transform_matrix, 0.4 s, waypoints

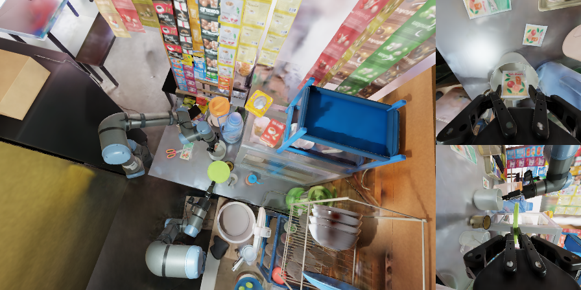R 422 -89 256, 75 64 -17, 13 11 99, 10. L 549 143 166, 16 -19 -97, 77 64 0, 65. Camera 397 -198 1496, 12 25 -96, 90 -43 0
right matrix: -0.647 0.132 0.751 0.422 0.762 0.111 0.638 -0.089 0.001 0.985 -0.172 0.256; gripper: 0.010
left matrix: -0.620 0.769 0.156 0.549 0.746 0.640 -0.187 0.143 -0.244 0.000 -0.970 0.166; gripper: 0.065

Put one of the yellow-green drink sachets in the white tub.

right matrix: -0.647 0.131 0.751 0.422 0.762 0.112 0.638 -0.089 -0.001 0.985 -0.172 0.256; gripper: 0.000
left matrix: -0.628 0.764 0.151 0.558 0.742 0.646 -0.182 0.131 -0.236 -0.002 -0.972 0.107; gripper: 0.056
